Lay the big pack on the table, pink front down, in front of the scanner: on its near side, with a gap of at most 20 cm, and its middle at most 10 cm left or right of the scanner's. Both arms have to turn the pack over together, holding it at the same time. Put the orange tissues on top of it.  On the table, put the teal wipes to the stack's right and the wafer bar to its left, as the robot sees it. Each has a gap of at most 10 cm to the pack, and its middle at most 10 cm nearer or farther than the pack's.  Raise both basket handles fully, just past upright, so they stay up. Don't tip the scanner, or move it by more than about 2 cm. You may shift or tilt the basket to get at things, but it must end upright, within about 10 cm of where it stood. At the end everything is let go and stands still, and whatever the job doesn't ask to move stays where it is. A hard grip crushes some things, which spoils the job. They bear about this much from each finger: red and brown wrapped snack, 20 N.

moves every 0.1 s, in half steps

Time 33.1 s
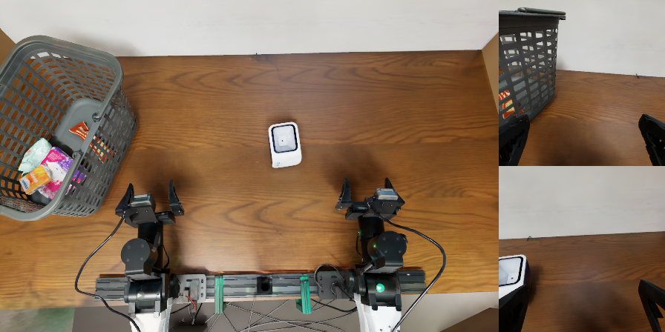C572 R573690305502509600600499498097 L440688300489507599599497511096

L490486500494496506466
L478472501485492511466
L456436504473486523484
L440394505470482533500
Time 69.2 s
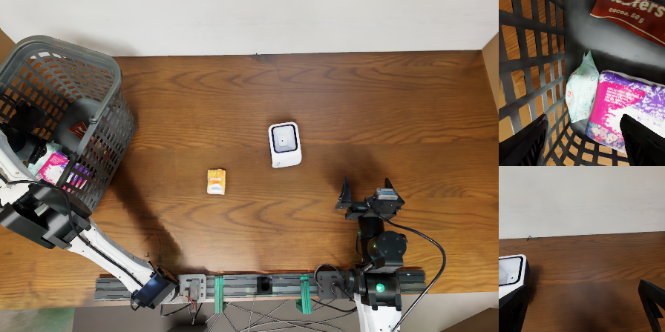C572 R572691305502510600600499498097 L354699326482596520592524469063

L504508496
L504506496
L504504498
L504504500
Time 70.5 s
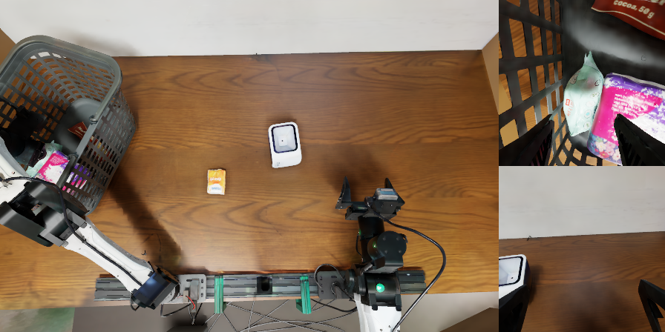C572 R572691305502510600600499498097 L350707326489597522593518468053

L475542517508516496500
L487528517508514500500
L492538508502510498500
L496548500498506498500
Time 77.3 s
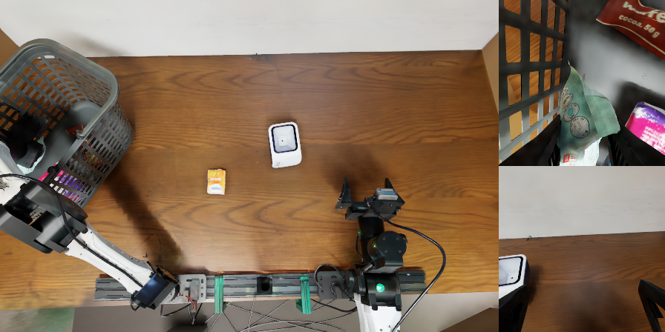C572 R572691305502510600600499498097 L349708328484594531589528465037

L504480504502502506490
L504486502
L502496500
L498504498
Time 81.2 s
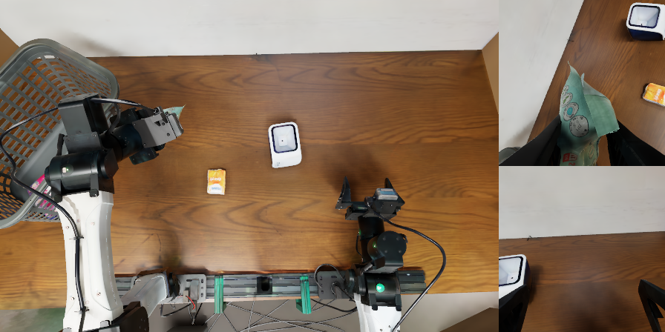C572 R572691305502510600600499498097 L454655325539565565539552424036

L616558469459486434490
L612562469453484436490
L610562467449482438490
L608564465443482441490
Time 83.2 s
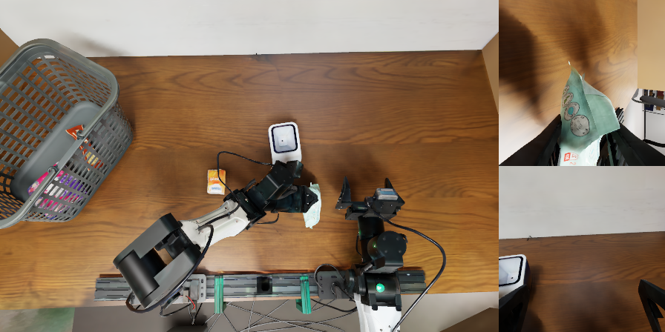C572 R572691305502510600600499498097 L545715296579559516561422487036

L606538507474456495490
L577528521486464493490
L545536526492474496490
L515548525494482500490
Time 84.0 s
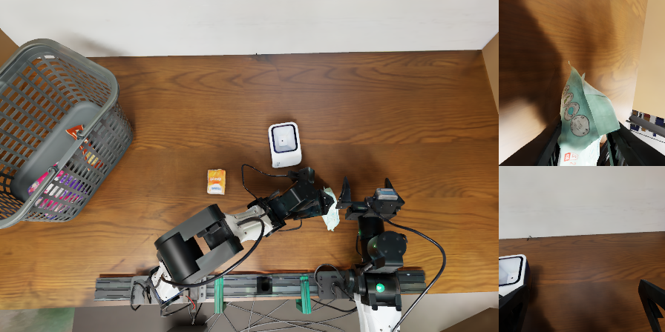C572 R572691305502510600600499498097 L556723297578558524559419502036

L502520504
L502520504
L502520504
L502514504
L504504506
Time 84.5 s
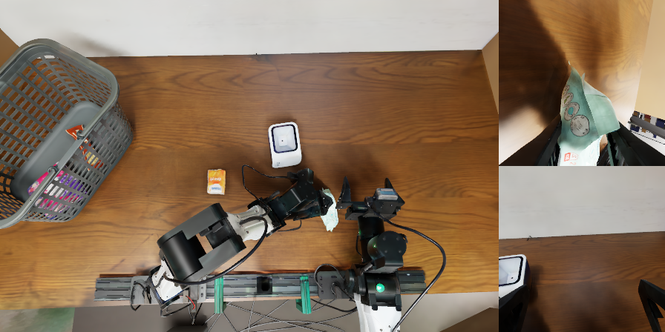C572 R572691305502510600600499498097 L556725297577559524560420504036

L504502506
L504500506
L502500504
hold
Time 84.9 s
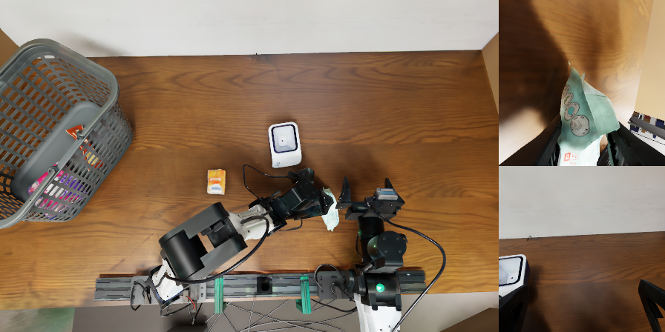C572 R572691305502510600600499498097 L556725297577559524560420505036

hold
hold
L500500502502498500522
L500500502502500500522
L500500500502500500514
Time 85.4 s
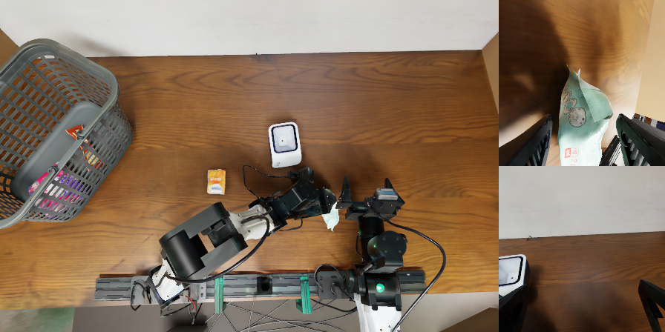C572 R572691305502510600600499498097 L556726298576559525560420505056

hold
L502498498
L502498496
L486486491
L471472487
L443454479
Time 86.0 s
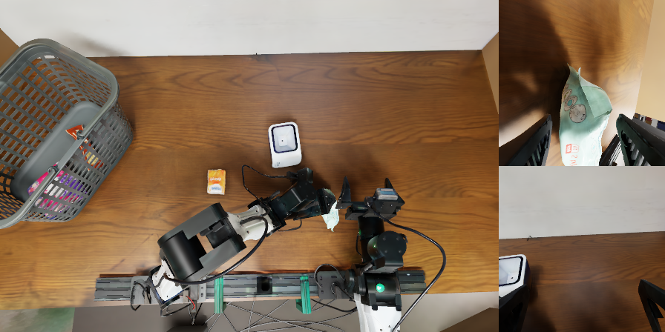C572 R572691305502510600600499498097 L554725297576560525561421505057

L421438472
L395420471502500498500
L371410472502498500500
L355406475504494502500
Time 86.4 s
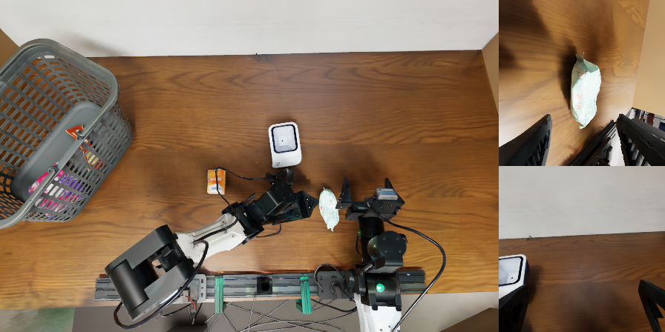C572 R572691305502510600600499498097 L537712293574561527562422506057

L355402477506492502500
L355410485508488504500
L356418490510484508500
L356428498507478512500
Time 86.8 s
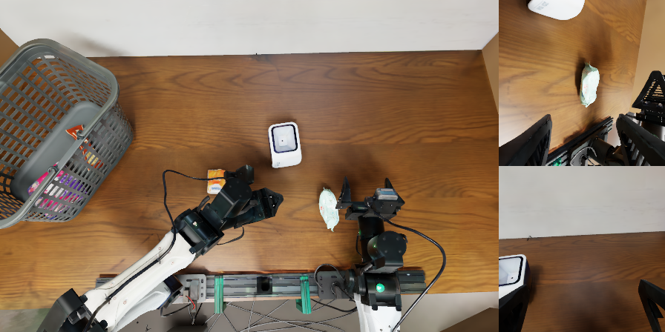C572 R572691305502510600600499498097 L512696291567565536566426512057

L360430504507476514500
L365418518509470516500
L369406526513468519500
L369410530511464523500
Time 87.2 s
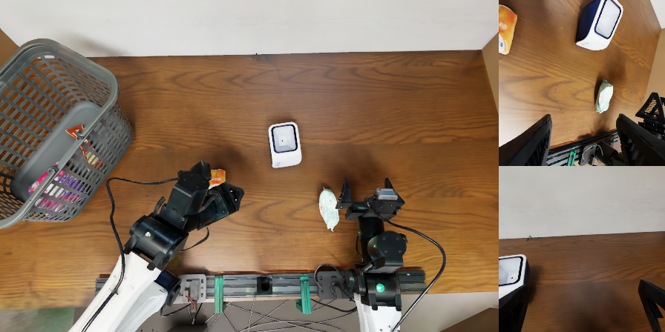C572 R572691305502510600600499498097 L488685292551573546571434526057

L365420530509462526500
L365428530505460528500
L363432530501460530500
L360434532497460532500
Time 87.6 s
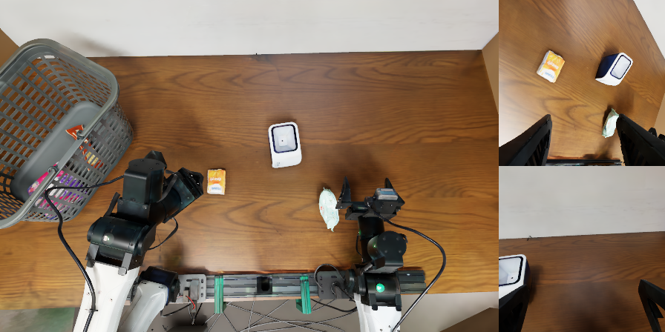C572 R572691305502510600600499498097 L465673297527579555570445544057

L358442532492460534500
L357446530488462534500
L353448525488464536500
L349450525484466535500
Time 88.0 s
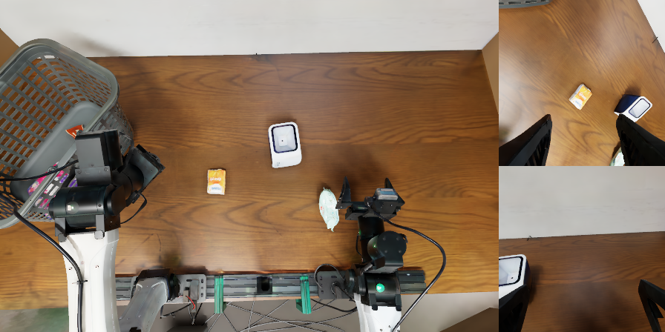C572 R572691305502510600600499498097 L442665303501587550565461566057

L347450521482470535500
L343458523480472533500
L341466521478476533500
L339476517475478531500
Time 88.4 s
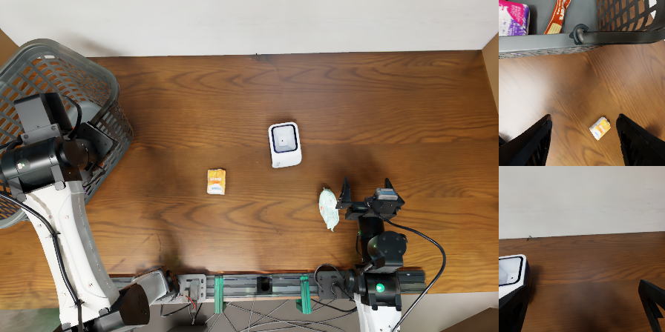C572 R572691305502510600600499498097 L416658309480590539557479579057

L337484513471480529500
L338508507467482523500
L338528505465484516500
L356564494460490506500
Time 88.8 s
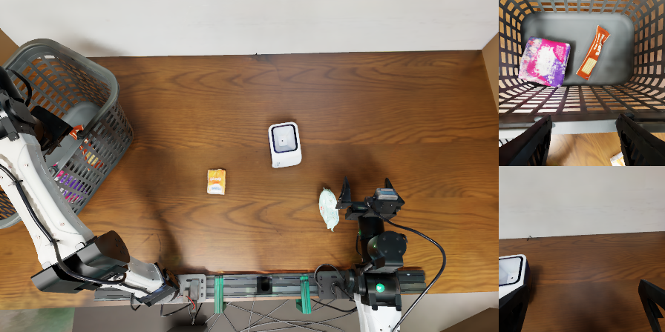C572 R572691305502510600600499498097 L389661313468593520549498587057

L370586488458494500500
L399608479452504494500
L417616474450512490500
L441616467452522488500
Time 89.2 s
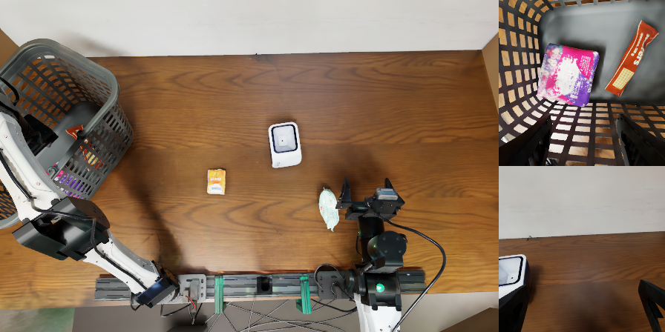C572 R572691305502510600600499498097 L374677313472596500549515586057

L454612464454528488500
L470594463468520493500
L475586467480512495500
L487556469488504497500
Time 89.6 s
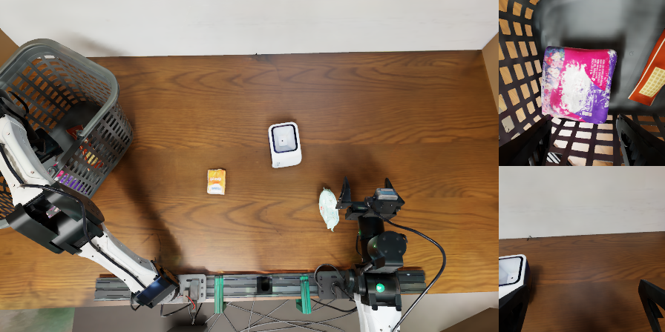C572 R572691305502510600600499498097 L368695310475596487560526576057

L495526472490500498500
L499506478
L499502482
L499502482
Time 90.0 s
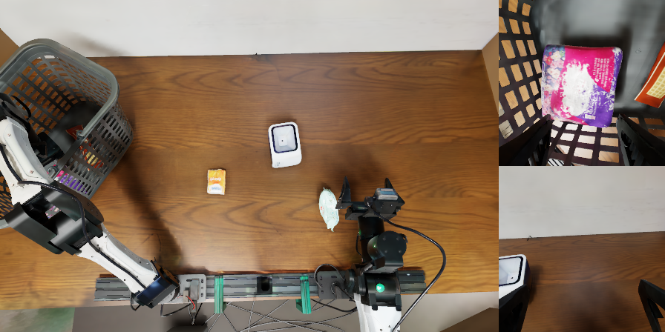C572 R572691305502510600600499498097 L367697309475596486561527575057

L499502482
L501502484
L501500488
L500496494
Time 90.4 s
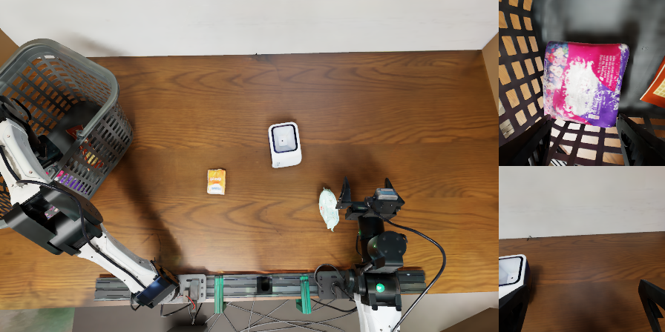C572 R572691305502510600600499498097 L367698308476596484560528575057

L502494496
L502494498
L502494498
L500492498
L500492500
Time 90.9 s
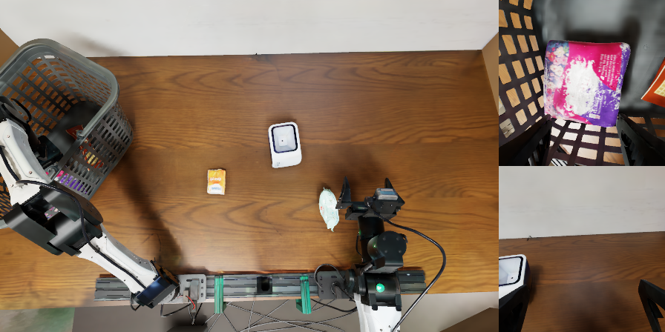C572 R572691305502510600600499498097 L367698307476596483560528575057

L500494500
hold
hold
hold
L502512500500500500539
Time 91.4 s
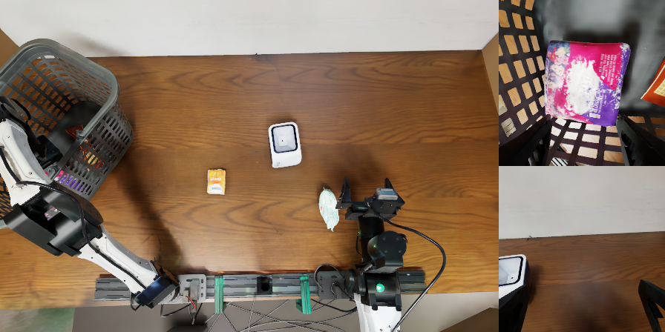C572 R572691305502510600600499498097 L367697307476596484560528575057

L502524500500500500539
L504552498498500498519
L506572498496498498500
L508576494494498496500
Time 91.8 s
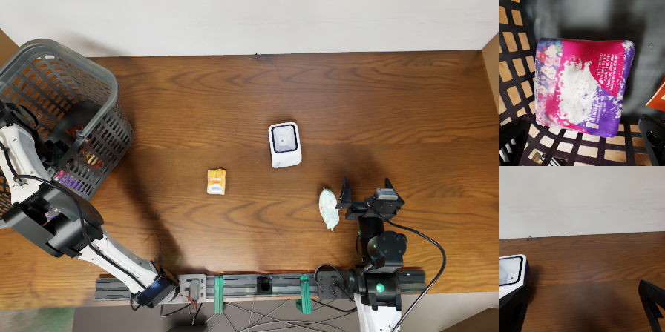C572 R572691305502510600600499498097 L367704307476596483560528575095

L508570496494498498500
L504558498490496504500
L500554498486496507500
L492550496481492511500
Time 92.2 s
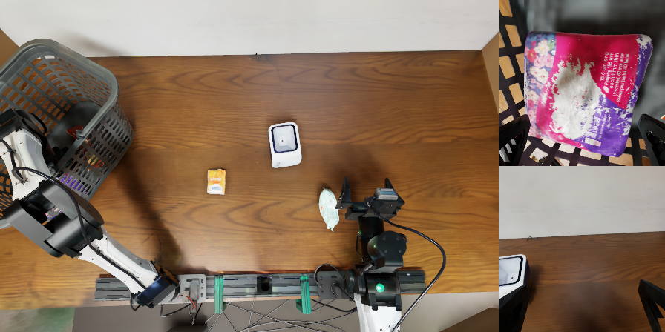C572 R572691305502510600600499498097 L367711305474594479558532575095

L490552498477490511500
L484548495478486509500
L478538495480484509500
L472524497484484509500
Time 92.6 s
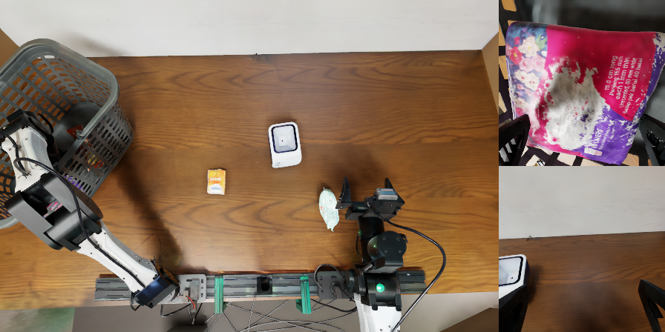C572 R572691305502510600600499498097 L365715303472591470552541575095

L470516497483484511500
L472522497483486511500
L474530497483488511500
L478538495483492511500
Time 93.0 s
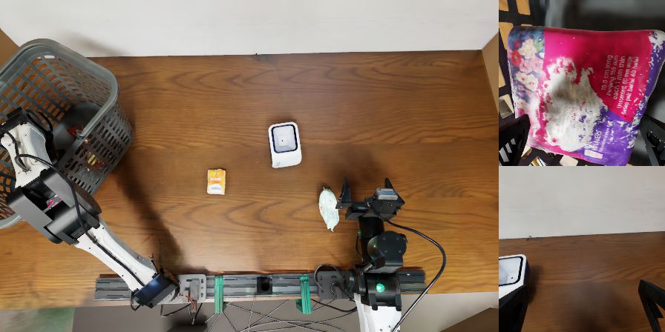C572 R572691305502510600600499498097 L363716303470588464546546576095

L480542491484496509500
L481540487484498507500
L481538481484498507500
L485538481486498505500
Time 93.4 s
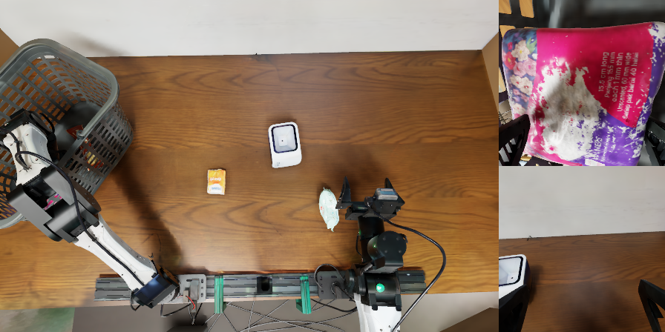C572 R572691305502510600600499498097 L361717303468586461544550575096

L489536481486498503500
L493534482486498501500
L493532484488498499500
L493534484488498499500
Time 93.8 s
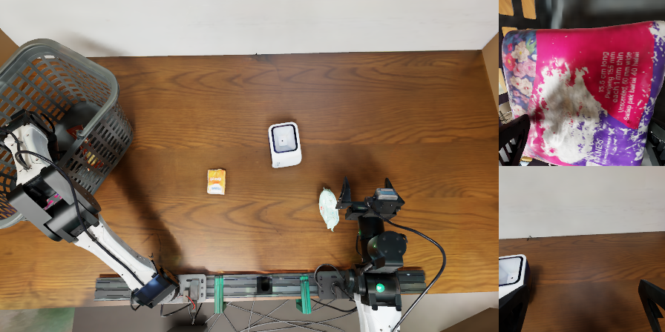C572 R572691305502510600600499498097 L360717302467586461544551574096

L493534484488498499500
L495530486490498500500
L497526488492498498500
L500522490494496498500
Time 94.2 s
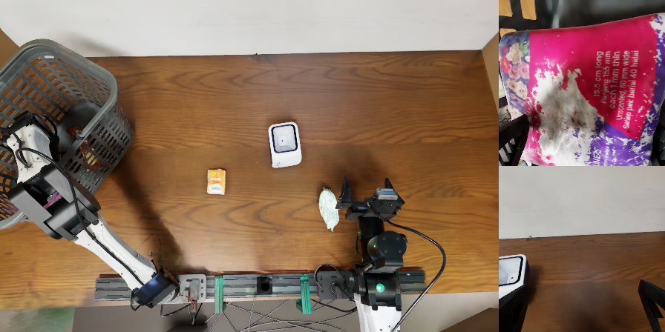C572 R572691305502510600600499498097 L359719301465583457543555572096

L502518494
L504514496
L506512498502498494500
L506510500504498494500
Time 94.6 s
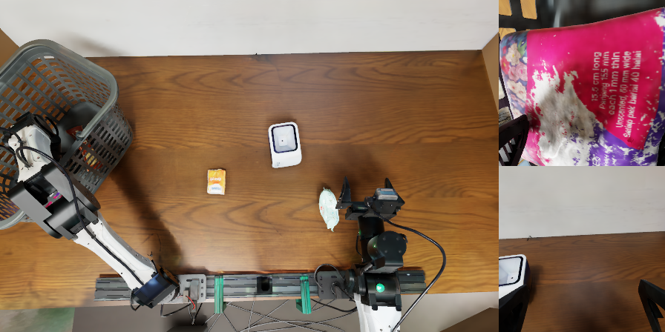C572 R572691305502510600600499498097 L359720300465582455542557571096

L508510500502498494500
L508508500502498494500
L506508502502498494500
L504506502
L504506504
L504504504
L504504504
L504504504
L504504504
L504502504
L504502504
L504502504
L504500506
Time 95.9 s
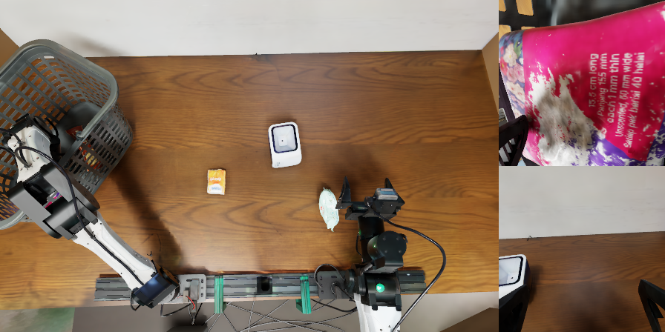C572 R572691305502510600600499498097 L359721300466583455542556571096

L504500506
L504500506
L502498506
L502498506
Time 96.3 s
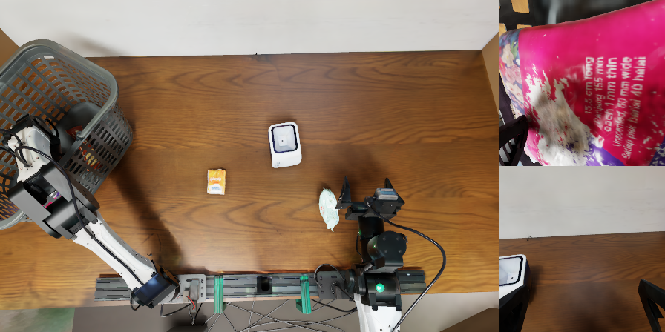C572 R572691305502510600600499498097 L359722300467583455542555572096

L502496506
L500494506
L500492504
L498482504
L498470504
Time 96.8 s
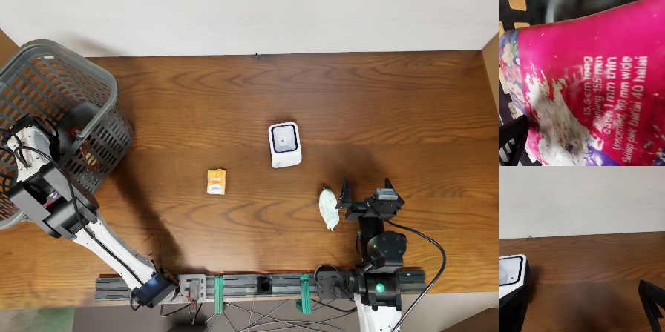C572 R572691305502510600600499498097 L360722300469584455543555572096

L494456506500504504500
L488444505500504508500
L480432503499504512500
L474424501499506516500
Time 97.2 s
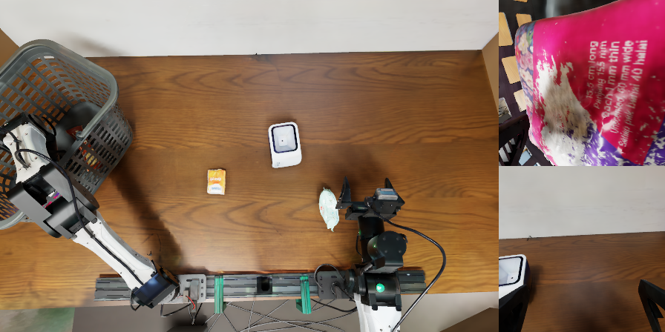C572 R572691305502510600600499498097 L361719300473585455545553572096

L468422495501506518500
L466418488501506518500
L463410480501508520500
L459402476501508522500
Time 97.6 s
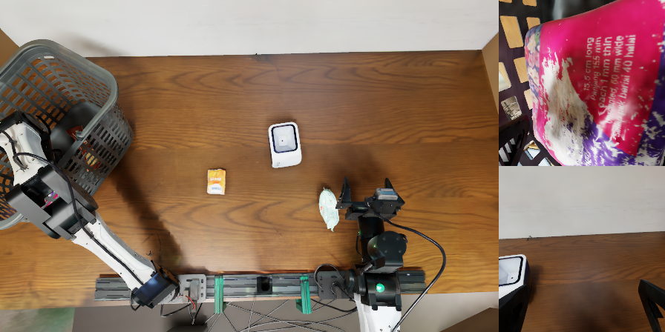C572 R572691305502510600600499498097 L360716299475586456546551573096

L457396470501508524500
L453390468503508526500
L455396468503506526500
L457408468501506524500
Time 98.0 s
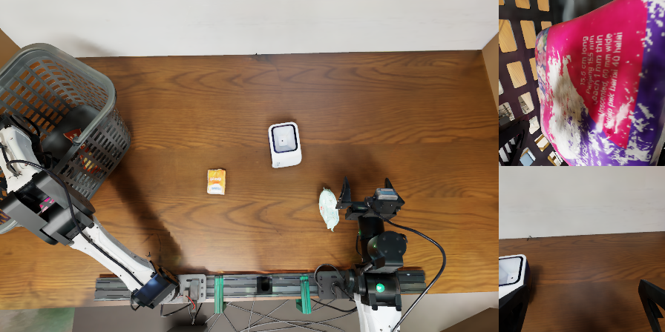C572 R572691305502510600600499498097 L358712297474587458547549573096

L463430476501504522500
L469446481499504520500
L471462483499504518500
L473476483499502518500
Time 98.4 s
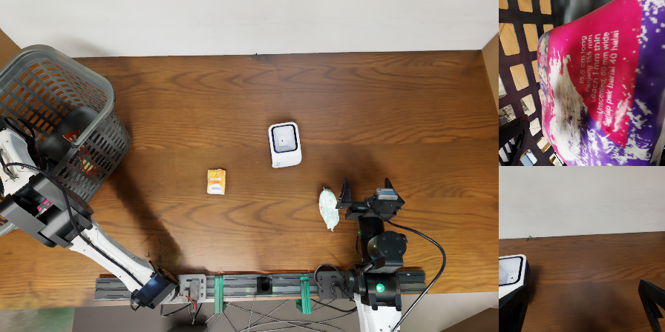C572 R572691305502510600600499498097 L356713296475588460547548574096

L477486481497502516500
L481488479495502514500
L481476479495502514500
L479468481495504516500
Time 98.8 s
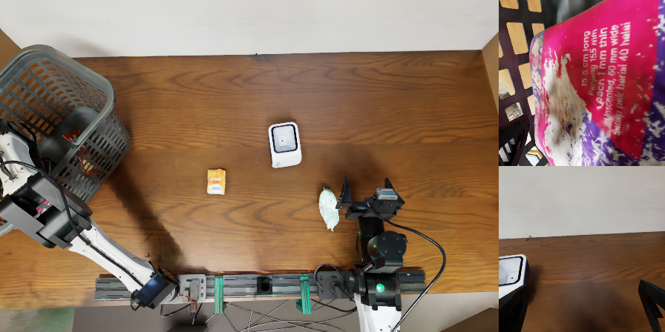C572 R572691305502510600600499498097 L356716295476589460546546576096

L479464483493504516500
L481462483493504516500
L479460483493504516500
L479460483493504518500
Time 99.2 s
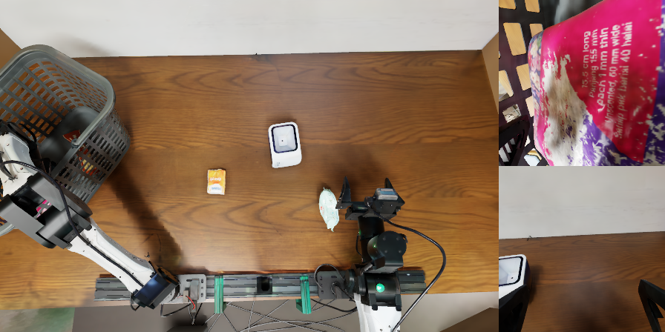C572 R572691305502510600600499498097 L356717295476589461547546575096

L481460483493504516500
L481460483493502516500
L483466485495500514500
L487478487495500512500
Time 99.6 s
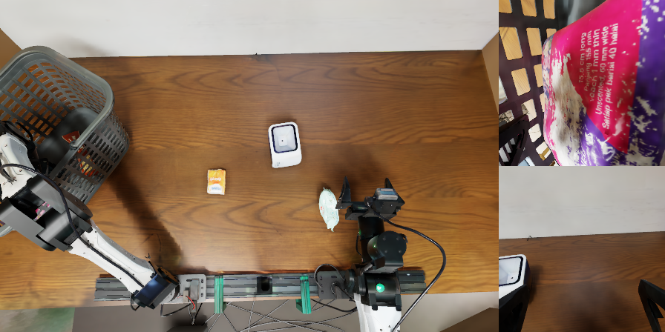C572 R572691305502510600600499498097 L354712294471587460545549574096

L492490494496500506500
L496498496
hold
hold
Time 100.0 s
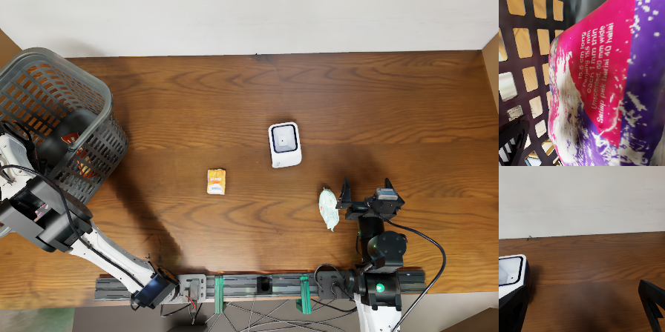C572 R572691305502510600600499498097 L354711293469585459544552573096

L500504502
L500504502
L500504502
L500504502
L500504504
L500502504
L500502504
L500502504502500500495
L500502504502500500495
L500502502500500500490
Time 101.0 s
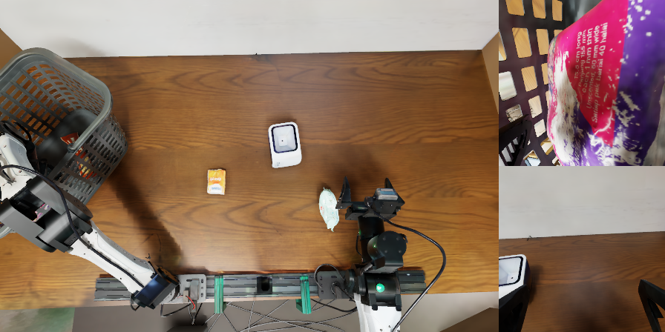C572 R572691305502510600600499498097 L354711293469585459544552573092

L500502502500500500490
L500502502500500500490
L500502502500500500490
L500502502500500500490
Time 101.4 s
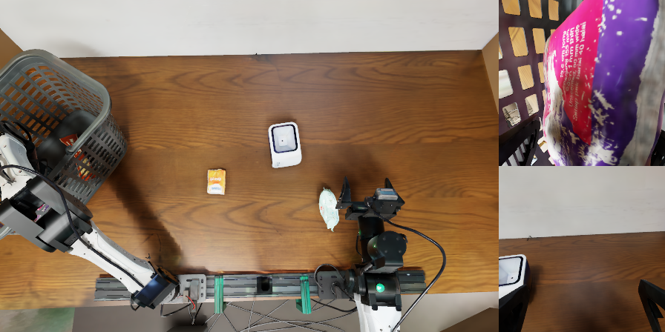C572 R572691305502510600600499498097 L354711293469585459544552573075

L500502502500500500490
L500502502500500500490
L500502502500500500490
L500502502500500500490
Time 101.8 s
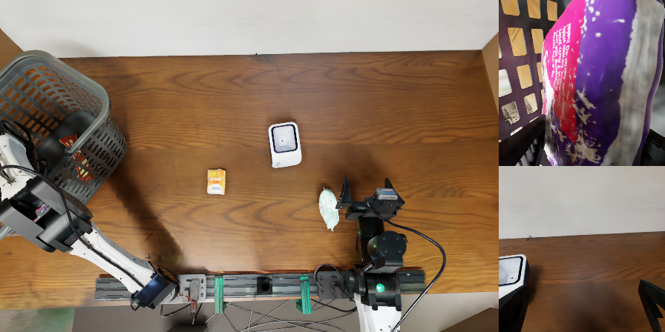C572 R572691305502510600600499498097 L353711293468586459544552573064

L502504500500500500490
L502504500500500498490
L502504500500500498490
L502504500500500498490
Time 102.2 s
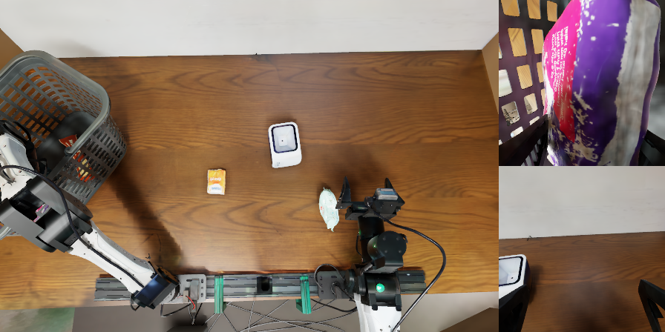C572 R572691305502510600600499498097 L353711293468586459544552573059

L502504500500500498490
L502504500500500498495
L502504500500500500495
L502504500500500500495
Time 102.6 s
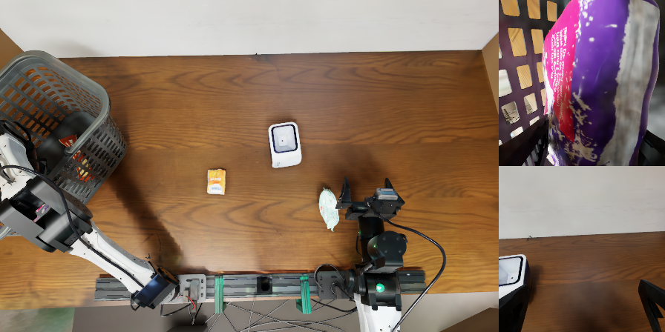C572 R572691305502510600600499498097 L353711293469586459544551573059

L502504500500500498505
L502504500
L502504500
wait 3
L504494504
L508486508504500496500
L509472516508500496500
L511460523512500497500
L513450531516500495500
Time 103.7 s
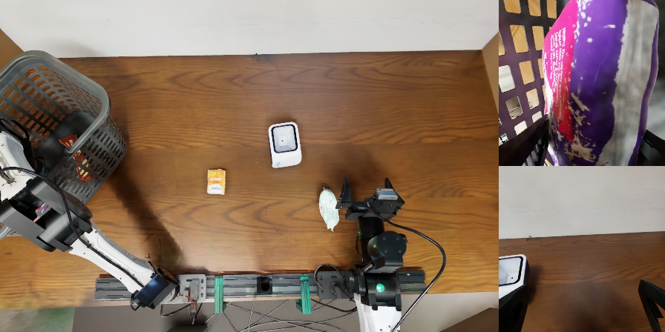C572 R572691305502510600600499498097 L354708294471587459546550574059

L516446539518500495500
L518452541520500495500
L518464539518500495500
L517480531514500495500
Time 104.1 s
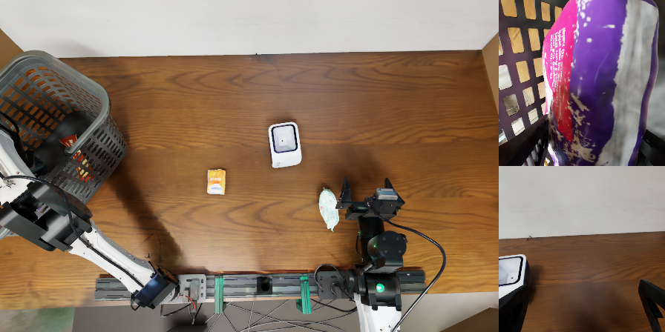C572 R572691305502510600600499498097 L355701296473589464546545577059

L515490527510500496500
L513494523508500496500
L513494521508500498500
L511492521508500498500
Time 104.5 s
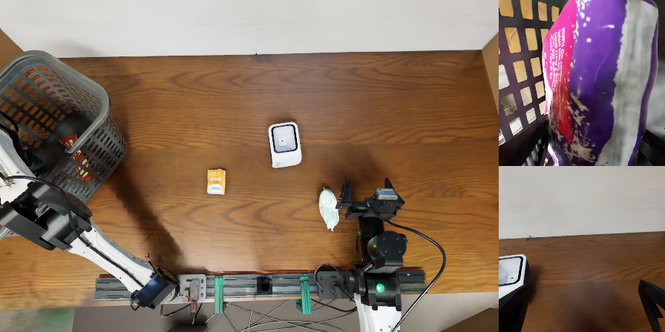C572 R572691305502510600600499498097 L355702297475590465546543577059

L511490521508502498500
L509490518508502500500
L509494514
L508496510
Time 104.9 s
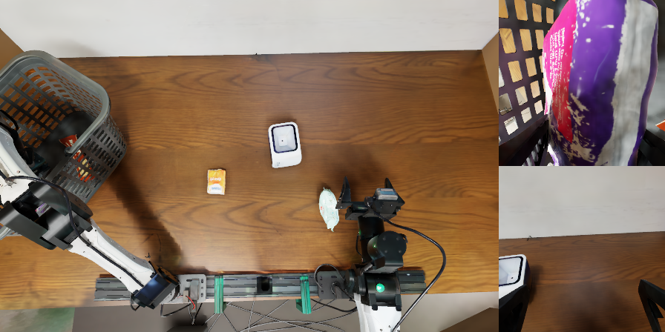C572 R572691305502510600600499498097 L356701298475591467547541578059

L506494504
L502494500
L502494498
L502494498
L502494496
L502494498
L500494498
